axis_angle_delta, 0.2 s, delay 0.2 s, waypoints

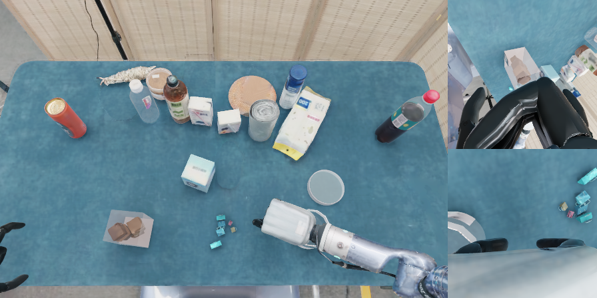R 337 -125 84, -1 15 -99, 23 96 15, 35, tips -11 96 114, -24 126 139, -27 79 86, -39 82 70, -56 79 65. L 243 406 205, 37 -54 -76, 91 5 41, 96, tips 14 75 133, 26 159 137, 30 80 88, 41 83 68, 58 79 64. Camera 235 -11 846, 36 2 -93, 4 -100 0

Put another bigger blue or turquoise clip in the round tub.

right position: -0.3 3.3 -0.7; rotation: -0.24 0.04 0.97 10.3; gripper: 4.4; thumb: 0.0 0.0 0.0; index: 0.0 0.1 0.0; ring: 0.0 0.0 0.0; little: 0.0 0.0 0.0
left position: 0.1 -0.1 0.0; rotation: 0.52 0.73 -0.43 0.4; gripper: 10.1; thumb: 0.0 0.0 0.0; index: 0.0 0.0 0.0; middle: 0.0 0.0 0.0
